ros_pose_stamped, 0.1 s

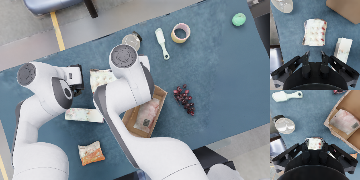R 607 50 145, -1 4 -100, -99 13 1, 47. L 648 256 102, -3 -20 -98, -99 15 0, 42. Camera 483 48 952, 7 -3 -100, -30 -95 0
right_pose: {position: {x: 0.6069, y: 0.0499, z: 0.1455}, orientation: {x: -0.661, y: 0.750, z: 0.017, w: 0.009}}
right_gripper: {position: 0.0466}
left_pose: {position: {x: 0.6476, y: 0.2557, z: 0.1020}, orientation: {x: 0.649, y: -0.754, z: 0.066, w: 0.076}}
left_gripper: {position: 0.0421}

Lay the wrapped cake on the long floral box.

right_pose: {position: {x: 0.6163, y: 0.0469, z: 0.1166}, orientation: {x: -0.650, y: 0.760, z: 0.008, w: 0.011}}
left_pose: {position: {x: 0.6477, y: 0.2558, z: 0.1028}, orientation: {x: 0.649, y: -0.754, z: 0.068, w: 0.079}}
left_gripper: {position: 0.0422}
